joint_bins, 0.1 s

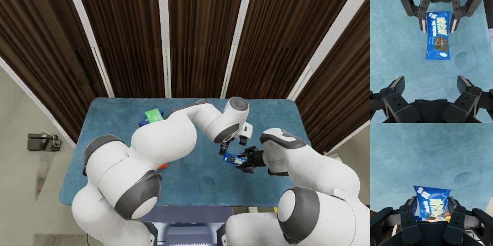R joints 2 -18 -24 -166 51 134 1, 333 -251 142, 21 63 -75, -94 33 1, 50. L joints -33 6 -15 -121 3 128 13, 377 -166 225, 2 0 -100, -95 31 -2, 85. Camera -91 20 1133, 55 0 -84, 1 -100 1

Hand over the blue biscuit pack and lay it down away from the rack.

128 137 124 130 132 127 117 152 128 128 128 128 128 128 128 254
